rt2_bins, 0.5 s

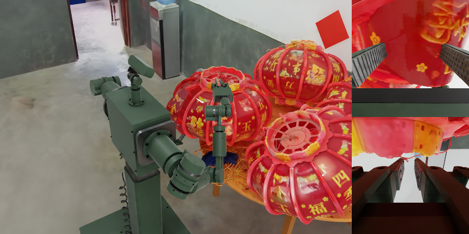R 603 124 437, 50 87 -7, -87 50 -1, 19. L 424 220 118, 67 -5 74, -73 9 68, 85. Base. Head 0 34. Camera -432 -1133 1298, 43 71 -56, 86 -52 0

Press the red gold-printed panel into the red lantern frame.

0 128 127 125 128 128 128 195 128 128 128 128 128 128 1 128 128 128 128 128
